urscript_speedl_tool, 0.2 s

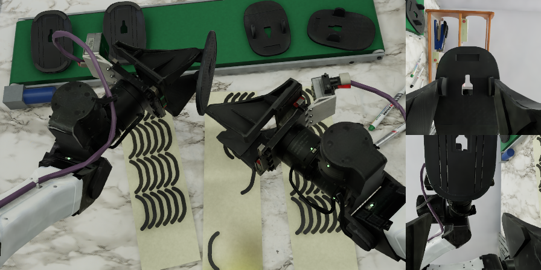R -27 635 282, -72 9 69, 10 99 -2, 87. L -77 634 376, 66 3 75, 0 -100 4, 65. Camera 852, -9 92 38, 100 9 0

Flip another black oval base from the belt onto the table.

speedl(in_tool([-0.009, -0.002, 0.001, 0.00, -0.02, -0.01]), a=5) # right
rq_move(1) # right
speedl(in_tool([0.000, 0.000, 0.000, 0.01, -0.01, -0.01]), a=5) # left
rq_move(107) # left
